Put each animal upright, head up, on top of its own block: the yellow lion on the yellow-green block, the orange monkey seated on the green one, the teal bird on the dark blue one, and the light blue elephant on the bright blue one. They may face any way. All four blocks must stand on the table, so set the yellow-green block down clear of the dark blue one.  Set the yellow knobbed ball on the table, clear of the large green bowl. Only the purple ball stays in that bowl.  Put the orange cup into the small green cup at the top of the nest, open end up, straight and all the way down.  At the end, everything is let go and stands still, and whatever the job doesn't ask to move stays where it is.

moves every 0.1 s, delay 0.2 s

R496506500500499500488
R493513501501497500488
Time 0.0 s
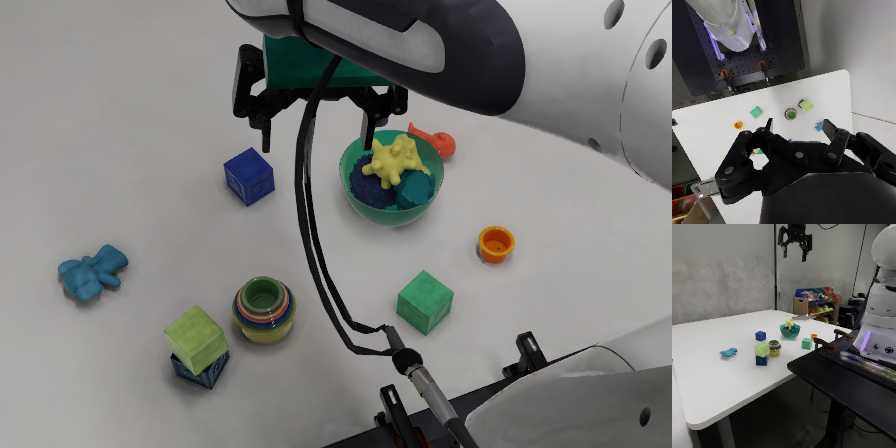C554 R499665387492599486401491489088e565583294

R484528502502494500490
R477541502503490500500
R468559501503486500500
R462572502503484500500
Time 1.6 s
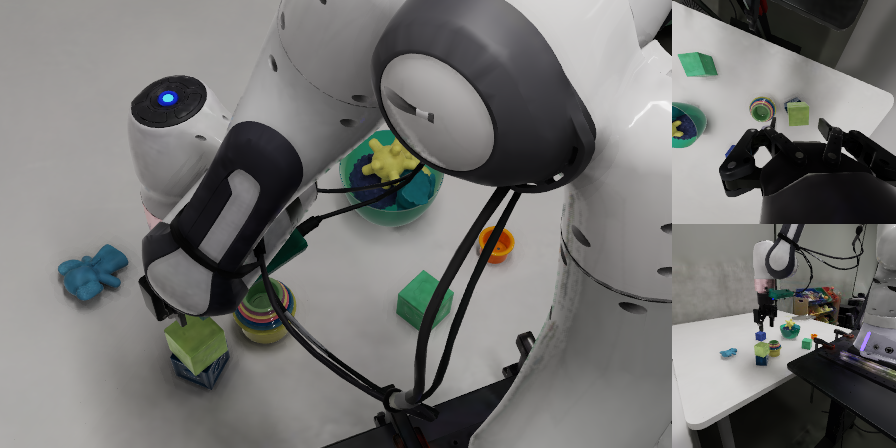C554 R466737389499600499422499437076e532587347

R484522509502497499500
R490509508
R493501507
R496498506
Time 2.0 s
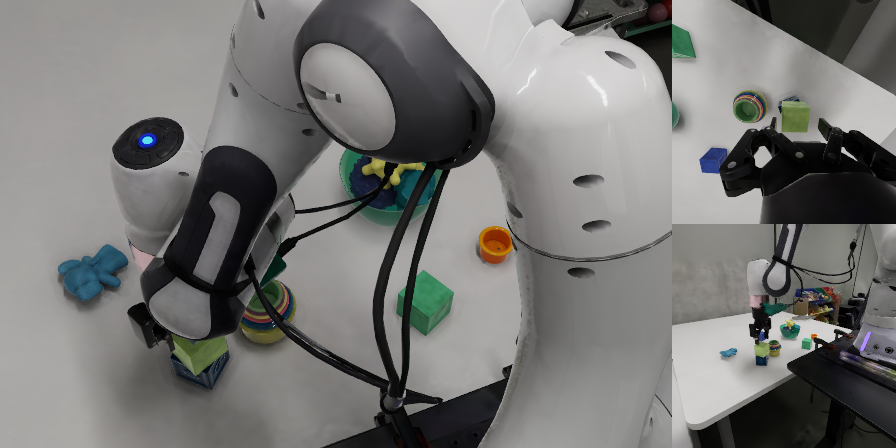C554 R460753389500600498429499430076e521597358

R497497505
R498498504
R499498503
R500499502
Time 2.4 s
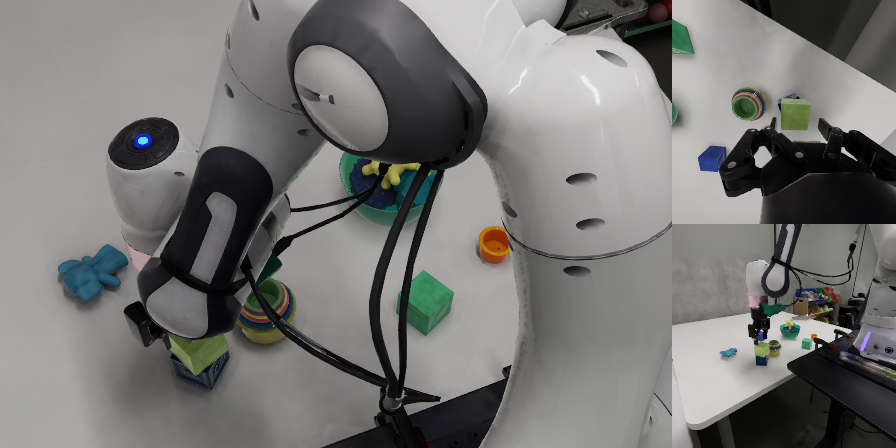C554 R459753390500600499429499430076e520597359

hold
hold
hold
hold
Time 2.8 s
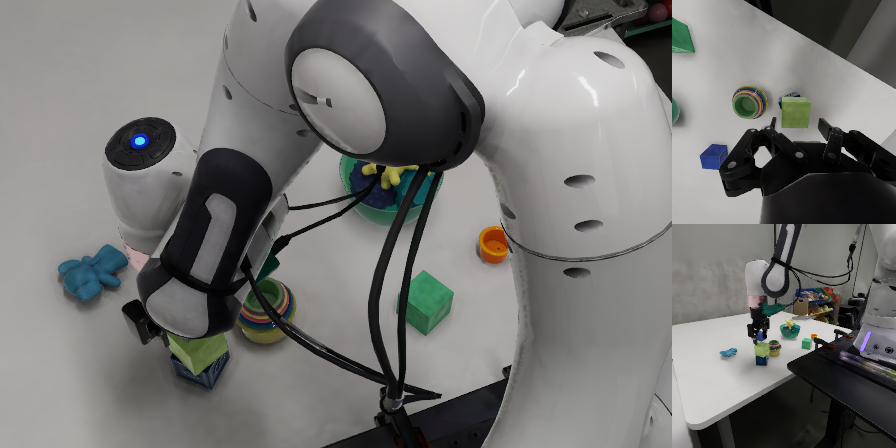C554 R458753391500600500428500430076e520597359

R501503499
R501506499
R502514498
R502521497
R501526497
R499529498
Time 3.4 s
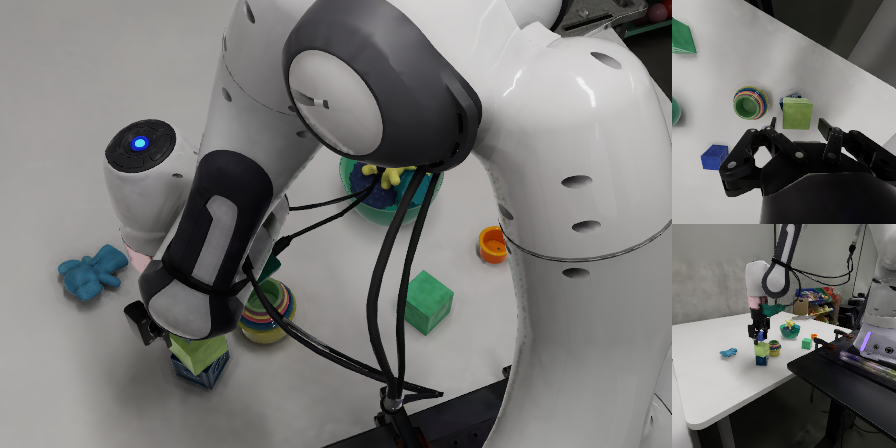C554 R459754391501600501428501430076e519598359

R497525499
R496520500
R495513501
R495508501
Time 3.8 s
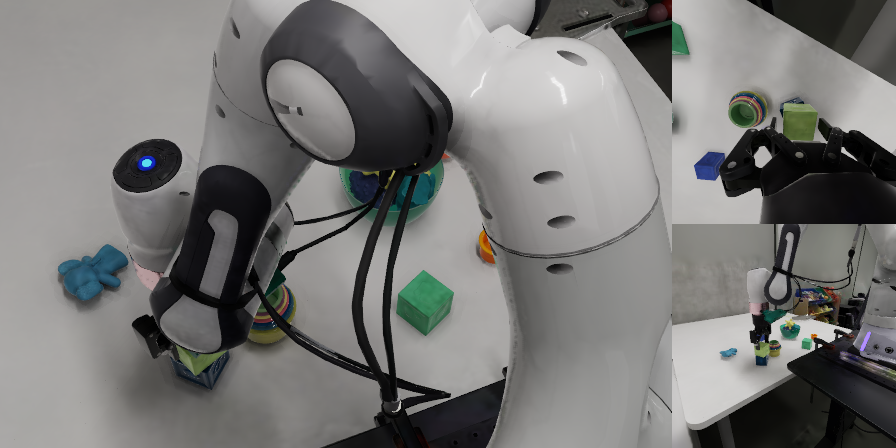C554 R460760390502600500428502430076e516601361

R496504501
R496503501
R497503500500501502460
R497503500500501502460
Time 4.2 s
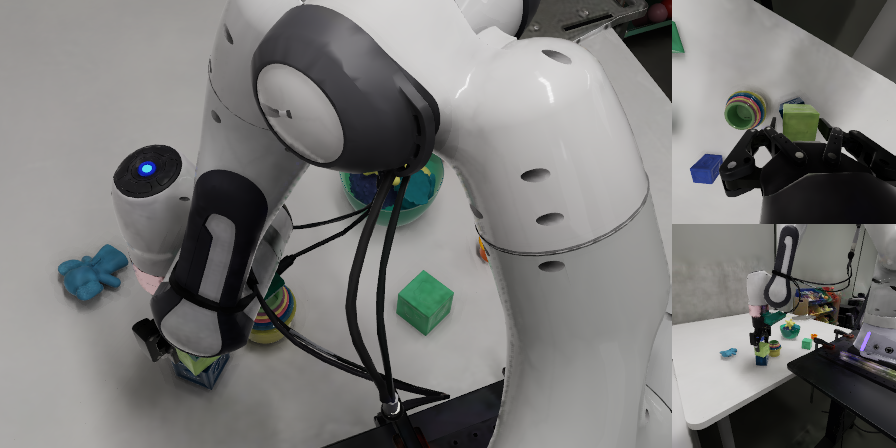C554 R460762390502600500428502430076e514603362

R498504500500501501460
R499503499499500501460
R499502500499500500460
R500502500499500500460
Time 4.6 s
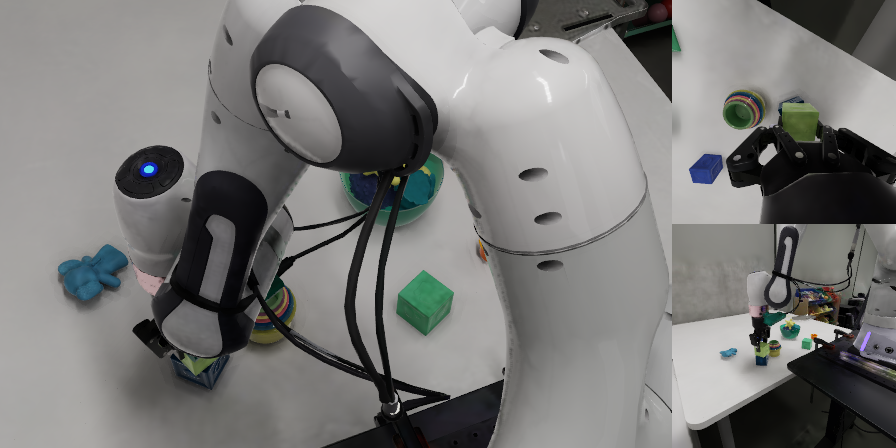C554 R459763391501600500428501431055e514603362

R500502500499500500460
R500502500499500500460
hold
hold
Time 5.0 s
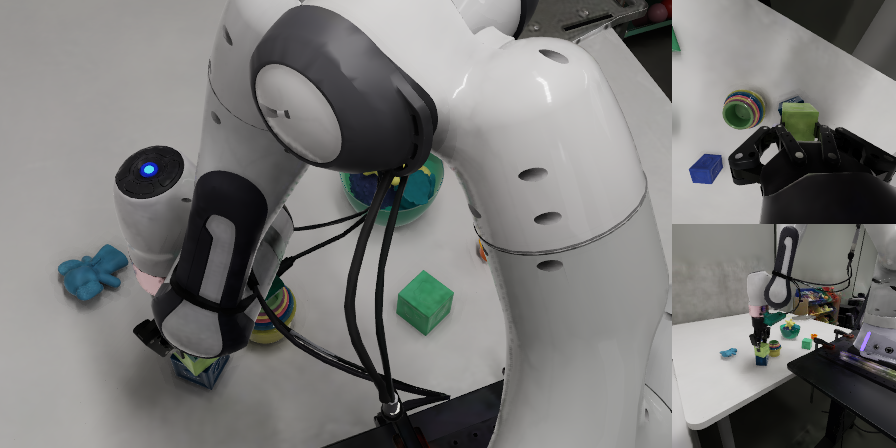C554 R459763391501600500428501431048e514603362

R501498499
R502494498499500499490
R492484495499501499490
R483475493
R463470487499503499490
R448466483500505499490
R434477479500507498490
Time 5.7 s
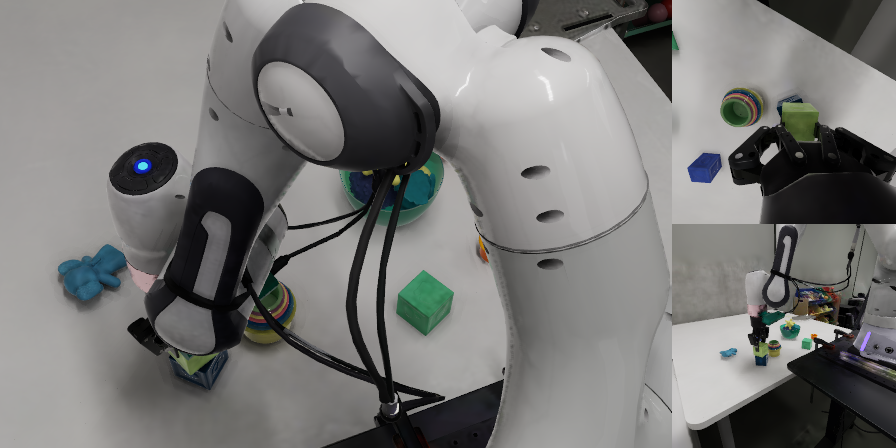C554 R456761390500600500428500431048e514603362

R425491475500507498490
R425514475500507498490
R429535477499508499490
R444549485499507498490
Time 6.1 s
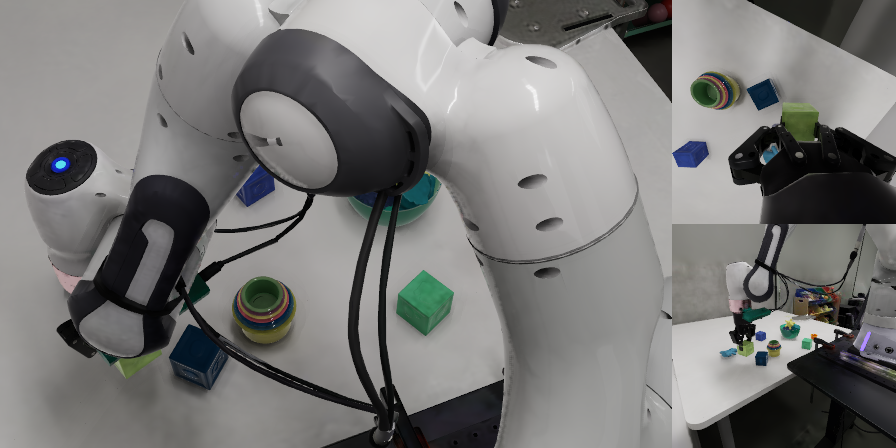C554 R436755385500600500424500435048e509605358

R457554494500506498490
R472546501500505498490
R481535504501503499490
R488520505
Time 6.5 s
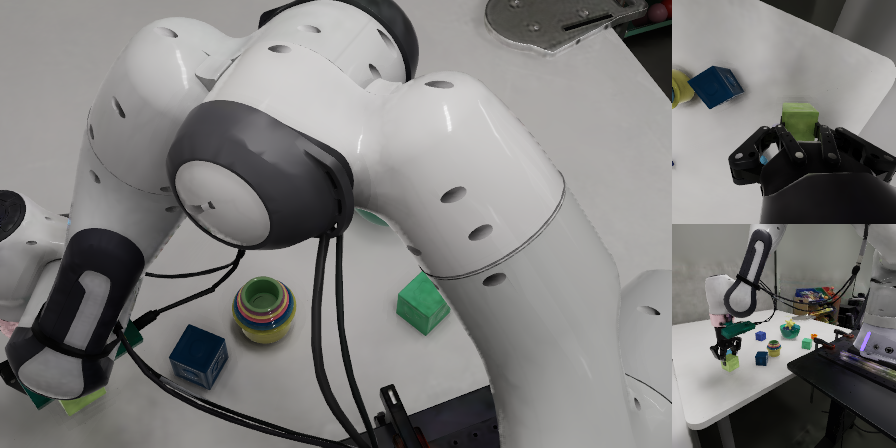C554 R420768378500600499421499439048e497618358

R491508504
R493500503
R493500503
R494500503
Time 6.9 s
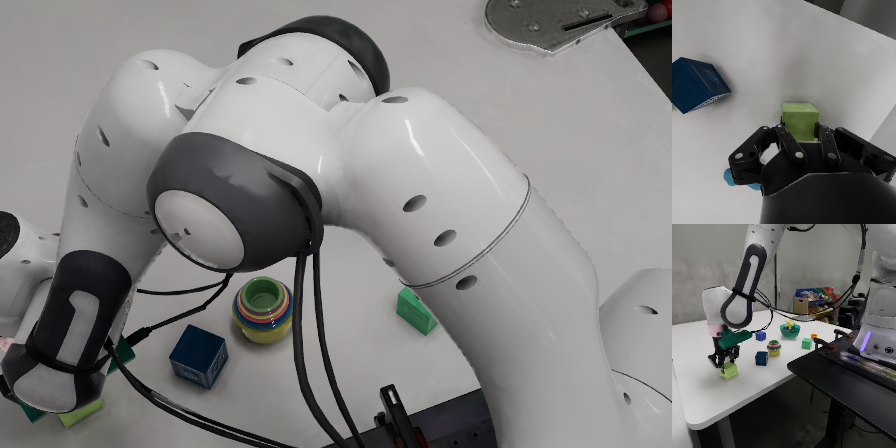C554 R418776379501600499420500440048e493625359

R494500503
R494500503501501500526
R494500503501501500526
R494500503501501500526
R495500503501501500519
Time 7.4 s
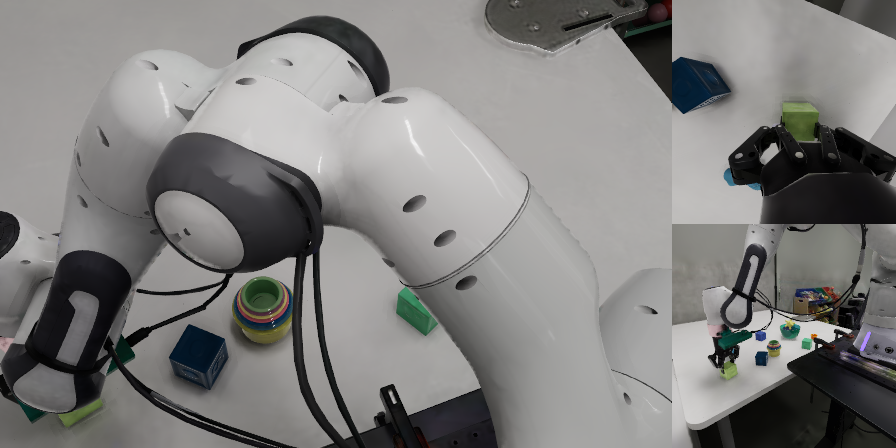C554 R418776379501600499420500440048e493626359

R497498501501501500511
R499497499
R500496498
R501496499
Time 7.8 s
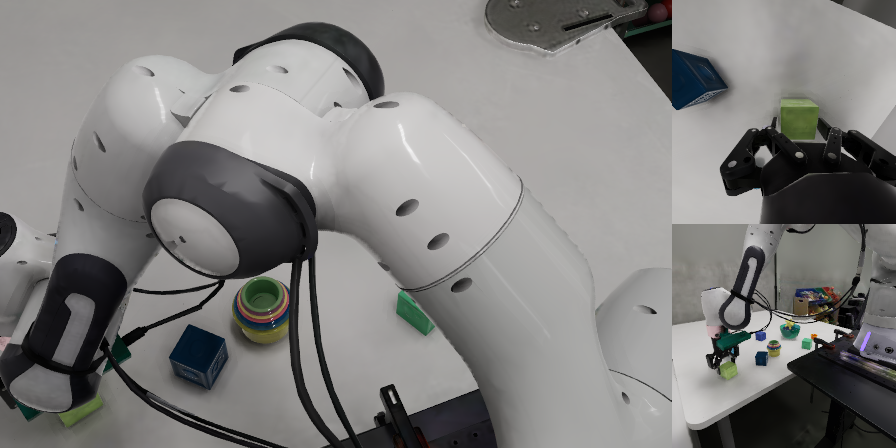C554 R416777380500600500419500441074e492627358

R502496500
R503497501
R503497500
R503496500
R502496499
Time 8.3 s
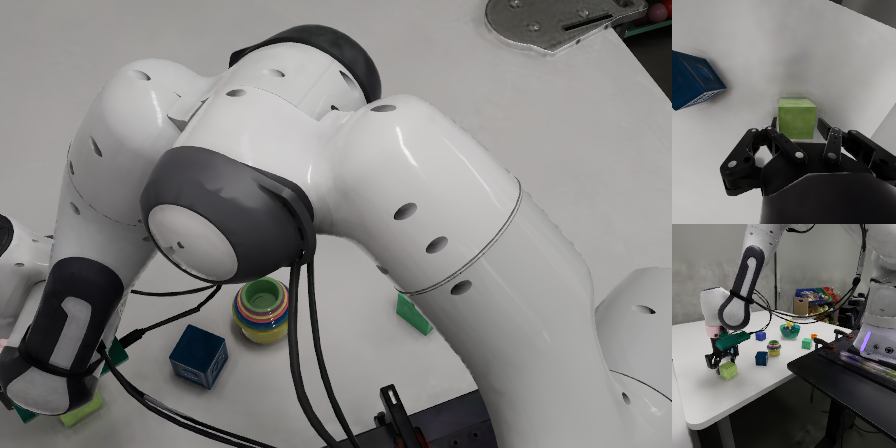C554 R416777380500600500419500441074e491627358

R503497499
R503498498
R504499498
R503500498
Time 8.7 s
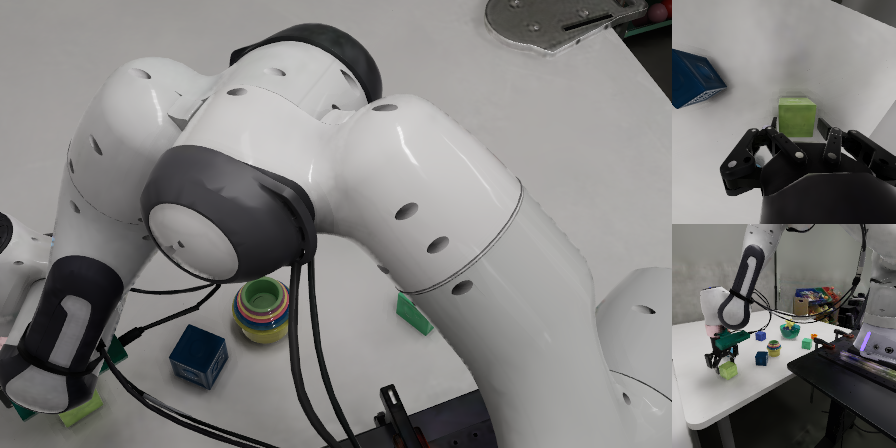C554 R416776380500600500419500441074e492627358

R502500499
hold
hold
hold
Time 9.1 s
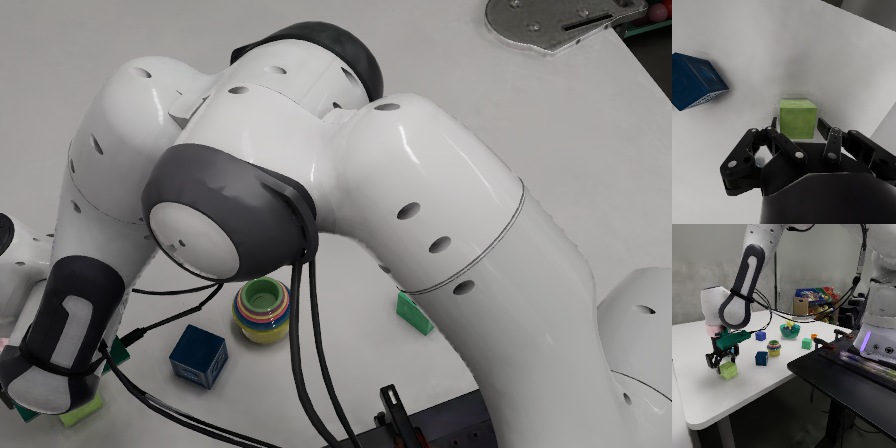C554 R416776380501600500419500441074e492626357

R503497499500500499500
R506495497499500498500
R508485499
R508475502
R515462509499499499514
R523452515499498500514
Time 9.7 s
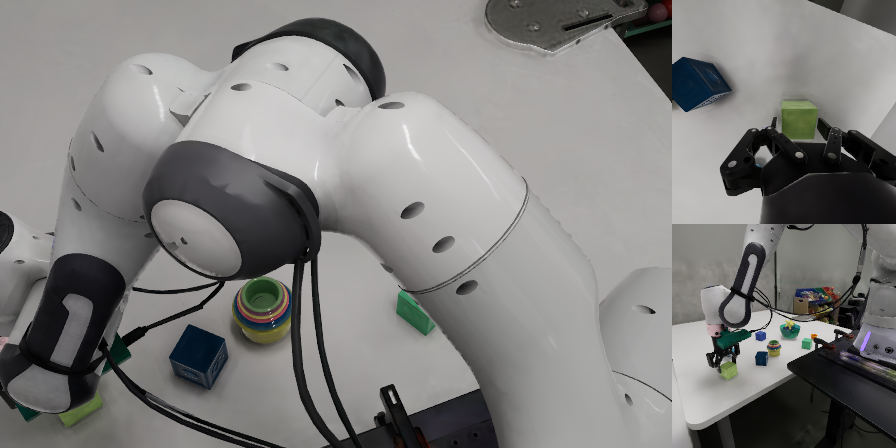C554 R418774379502600500419501442074e493624357

R538447526499495500512
R551446534498492500500
R563451542498488499500
R569456546497484499500
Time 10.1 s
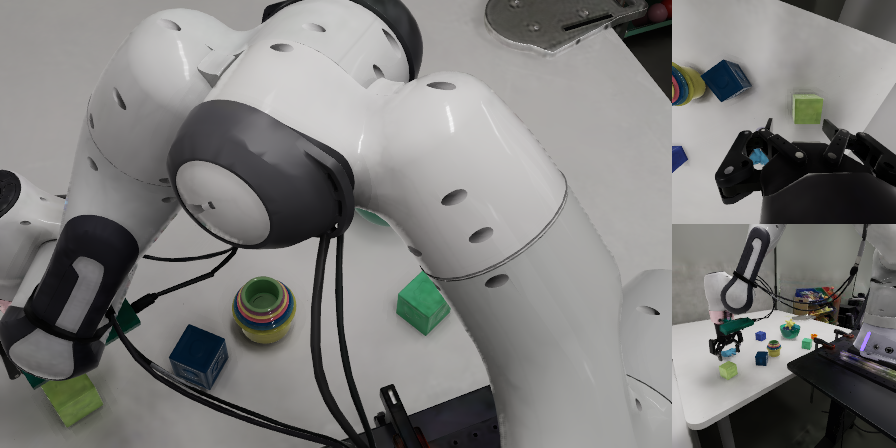C554 R423762386502600501419502442088e500615358

R572463547497480499500
R572467547497478499500
R571472547497477499500
R570475548497476500500
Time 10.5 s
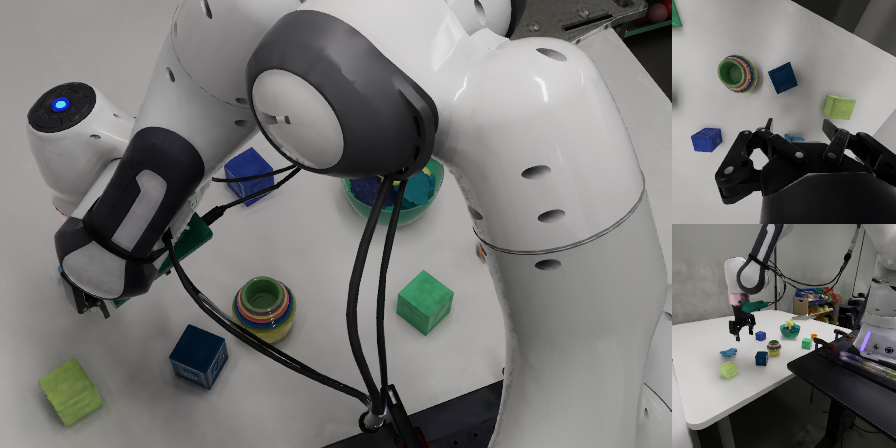C554 R444750402503600500427502431088e515603362

R569479548496476500500
R569482549496476500500
R568485551496475500500
R567488552496475500500
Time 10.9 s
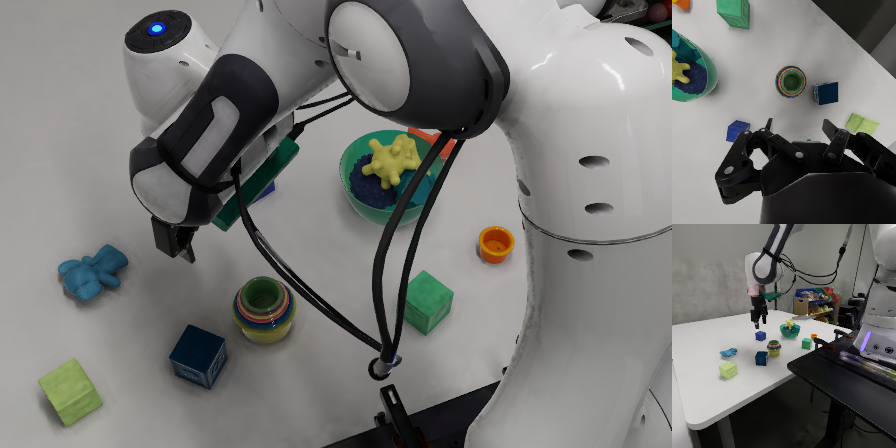C554 R465743417505600498441502419088e527597364

R566493553496475500500
R564496555496475500500
R562503557497476501500
R560510560497476500500
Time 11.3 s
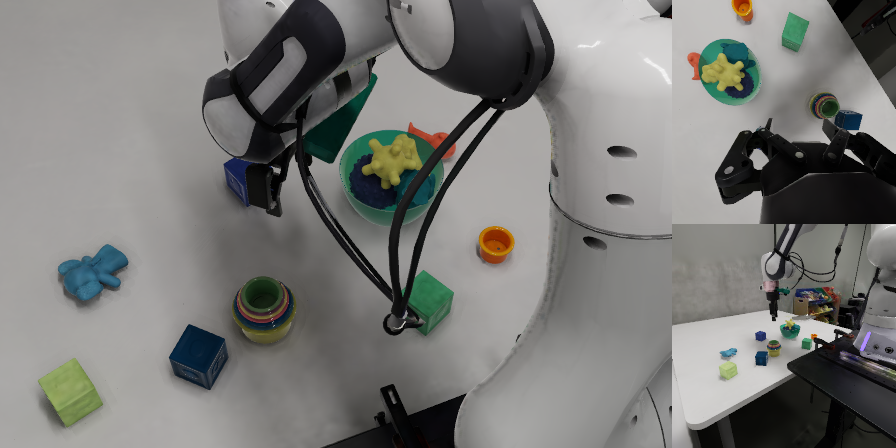C554 R489740432507600496460499408088e537595367

R552518556497478500500
R544524551497479500500
R529526541498483500500
R518525534499486500500
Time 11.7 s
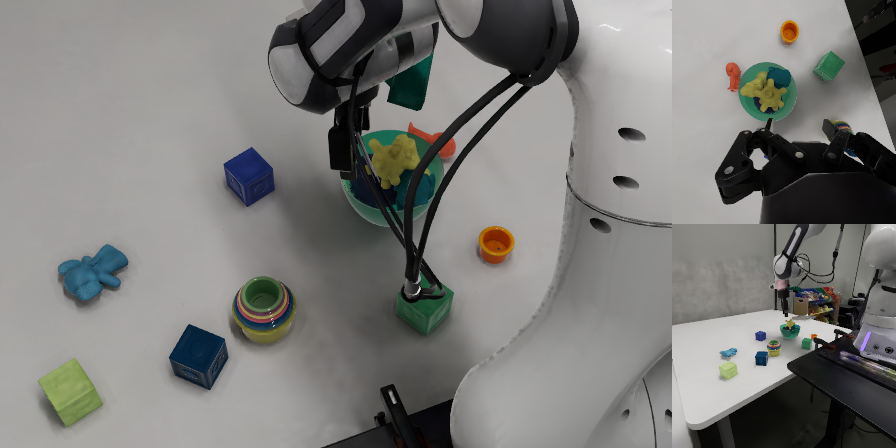C554 R512740448509599494481495402088e546597372

R507518525499490500500
R500512520500493500500
R498507516500494500500
R498505514501495499500
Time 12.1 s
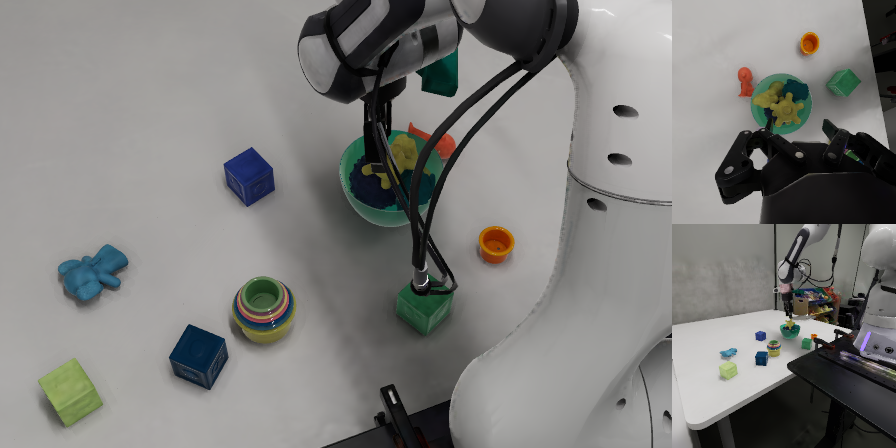C554 R519745453509599492490493401088e549601377

R498504513501495499500
R498505513501495500500
R497505511500496500500
R498505507
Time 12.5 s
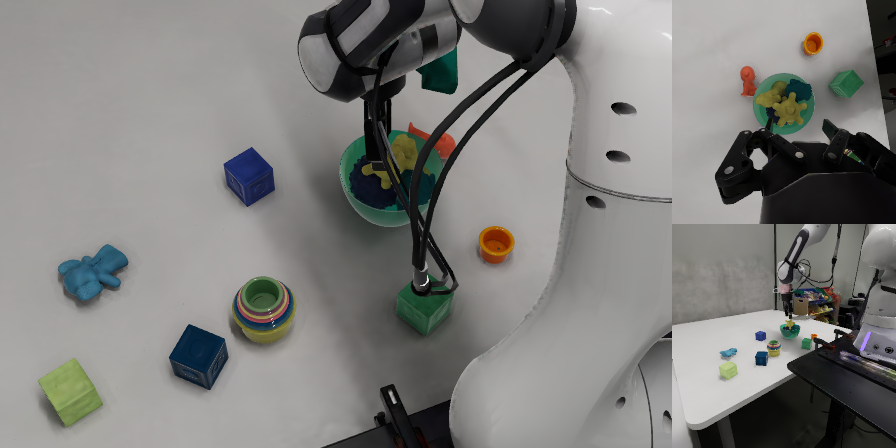C554 R520746455509599493491494401088e549602378

R498503504
R498502501
R499499500
R499498499
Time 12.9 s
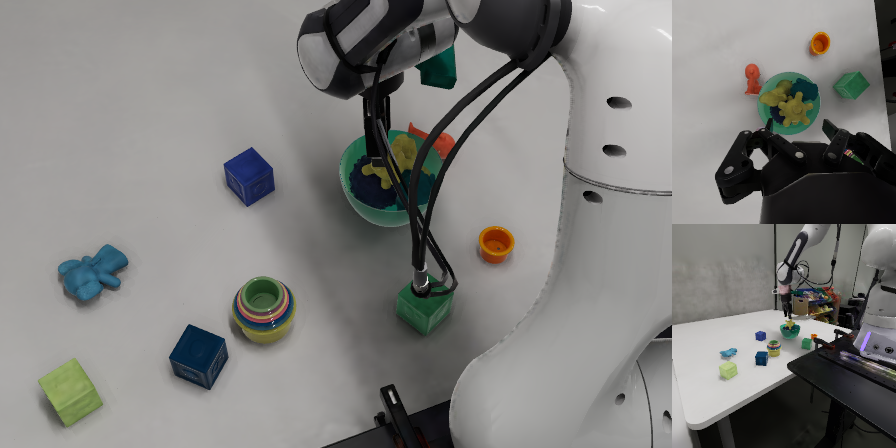C554 R519747458510599493495494400088e549604380

R500498499
R501498498
R501498498
R501498498
R501498498
R501498498
R501498498
R501498498
R501498498
R501498498
R501498498
R501499498
hold
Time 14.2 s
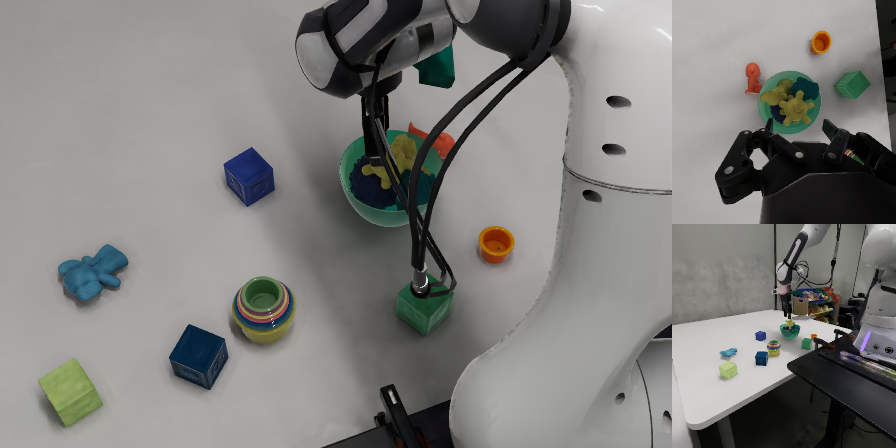C554 R519747458510599493495494400088e549605381

hold
hold
hold
hold
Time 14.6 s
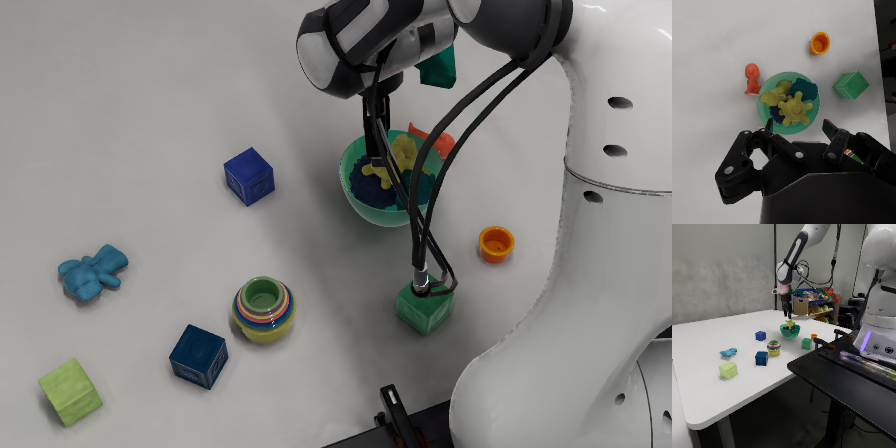C554 R519747457510599493495493400088e549604380

hold
R500504500
R500507500
R500514499501501500500
R501520500
R501526501
R501531503502502500500
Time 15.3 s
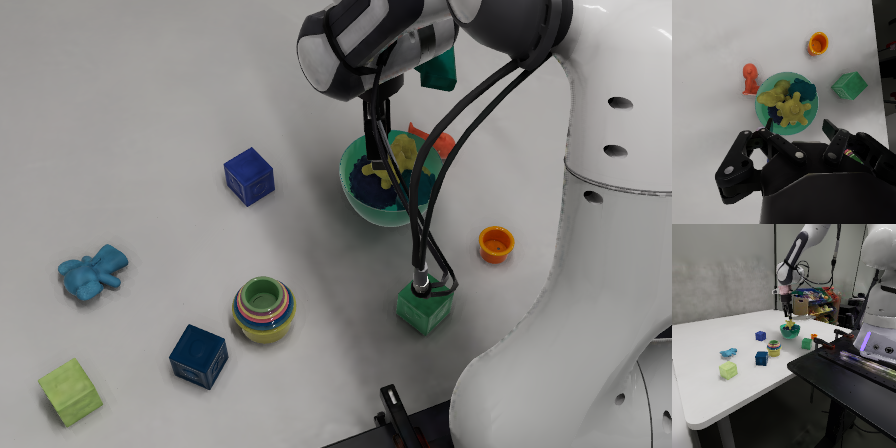C554 R519748456510599492495493400088e549605380

R501529505503502500500
R501525506503502500500
R500518507
R499512507
